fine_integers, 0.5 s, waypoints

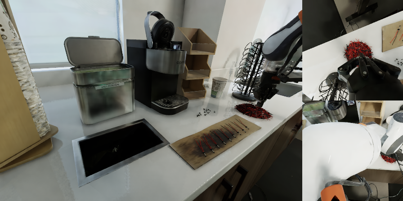R 441 -308 57, 0 0 -100, 39 92 0, 4. Camera 262 484 331, 74 -53 -42, -56 -83 4
44050,-30834,5698,-6263,-30763,60,450

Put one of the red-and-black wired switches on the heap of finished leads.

43820,-30669,5734,-6294,-30749,40,0
